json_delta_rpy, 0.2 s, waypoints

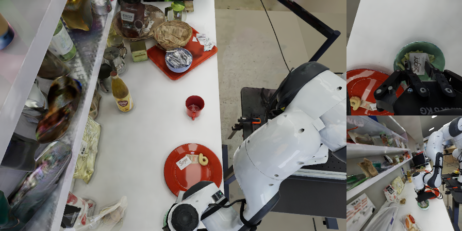R 474 348 52, 0 -1 -100, 84 54 0, 39. Camera 496 369 1008, 3 -45 -89, -100 -8 0

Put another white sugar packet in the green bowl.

{"arm": {"position": {"x": 2.6, "y": 0.8, "z": 9.7}, "rotation": {"roll": 0.3, "pitch": 0.0, "yaw": -0.2}, "grip": 0.30}}
